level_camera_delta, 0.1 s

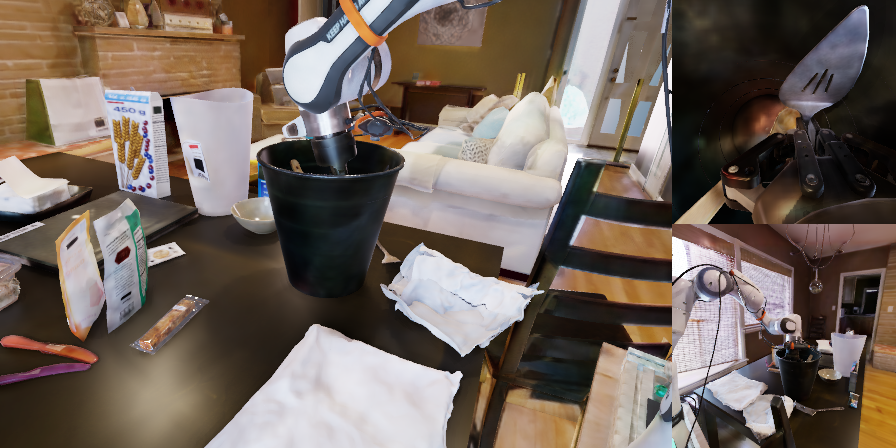R 42 310 733, 28 96 -3, 15 -7 -99, 11. Camera 471, 2 41 91, 100 -4 0

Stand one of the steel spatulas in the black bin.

R494526515507495500489
